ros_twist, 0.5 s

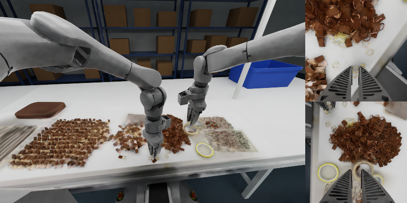R 310 -190 120, 12 0 -99, 97 20 11, 27. L 171 21 20, 0 0 -100, -77 -64 0, 19. Base. Camera -237 26 577, 86 0 -51, 0 -100 0

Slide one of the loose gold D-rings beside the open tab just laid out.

right_twist: {linear: {x: 0.000, y: 0.000, z: 0.000}, angular: {x: 0.00, y: 0.00, z: 0.00}}
right_gripper: {position: 0.028}
left_twist: {linear: {x: 0.003, y: -0.001, z: -0.001}, angular: {x: 0.00, y: 0.00, z: 0.00}}
left_gripper: {position: 0.034}
cmd_vel: {linear: {x: 0.000, y: 0.000}, angular: {z: 0.000}}
